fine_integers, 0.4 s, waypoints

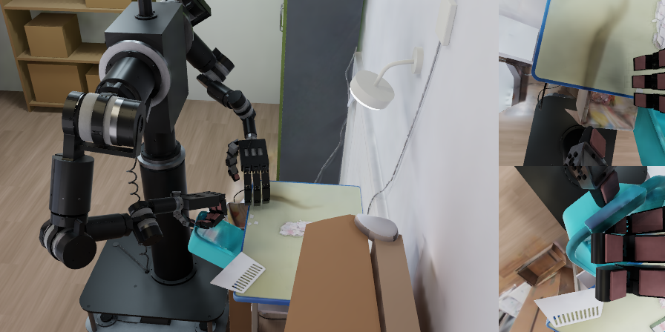R 169 -155 39, -14 64 -76, 96 -9 -26, 0, tips -17 93 159, -22 107 137, -23 97 87, -20 118 64. L 293 92 65, -68 -54 -50, -73 47 49, 95, tips -30 -94 162, 11 -195 198, 4 -220 174, 4 -237 142. Camera 503 -1621 1334, -9 82 -56, 99 11 0
16919,-15457,3920,-19025,-15862,-4170,0,-1741,9345,15866,-2211,10728,13666,-2274,9739,8660,-2047,11813,6435,29255,9151,6511,12489,-16788,419,9469,-2966,-9424,16175,1092,-19545,19788,440,-22048,17366,396,-23685,14177

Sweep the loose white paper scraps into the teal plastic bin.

16935,-15440,3874,-19031,-15880,-4181,0,-1790,9323,15920,-2184,10673,13613,-2187,9684,8605,-1963,11757,6381,29256,8386,5550,12401,-16694,427,9450,-3010,-9392,16205,1081,-19536,19781,419,-22037,17360,401,-23690,14179
